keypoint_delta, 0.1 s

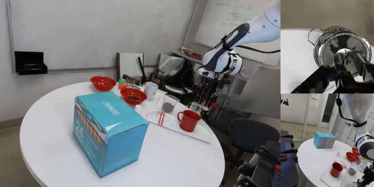R 464 372 872, 1 100 0, 61 -1 -80, 25. Camera 464, 10 41 91, 97 -23 0

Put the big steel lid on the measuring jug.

R499507503497500504500500495
